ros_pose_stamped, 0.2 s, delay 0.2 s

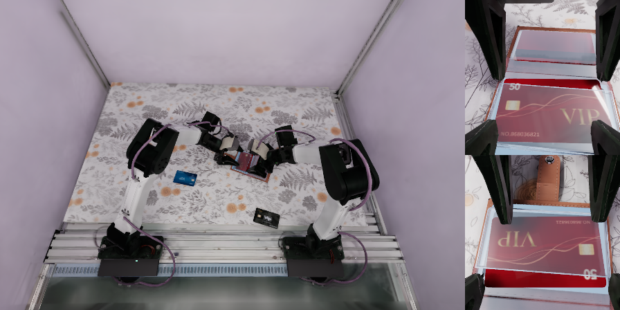R 328 -112 23, 19 67 -72, 96 -29 -1, 87. L 351 -55 21, -24 -86 -45, -96 26 0, 66. Camera -110 4 850, 49 -4 -87, 0 -100 4
right_pose: {position: {x: 0.3284, y: -0.1121, z: 0.0230}, orientation: {x: -0.746, y: -0.552, z: -0.295, w: 0.228}}
right_gripper: {position: 0.0870}
left_pose: {position: {x: 0.3509, y: -0.0553, z: 0.0214}, orientation: {x: 0.517, y: -0.676, z: 0.318, w: 0.418}}
left_gripper: {position: 0.0661}

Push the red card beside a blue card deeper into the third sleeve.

right_pose: {position: {x: 0.3263, y: -0.1103, z: 0.0227}, orientation: {x: -0.745, y: -0.553, z: -0.295, w: 0.228}}
right_gripper: {position: 0.0876}
left_pose: {position: {x: 0.3520, y: -0.0544, z: 0.0177}, orientation: {x: 0.529, y: -0.675, z: 0.310, w: 0.411}}
left_gripper: {position: 0.0652}
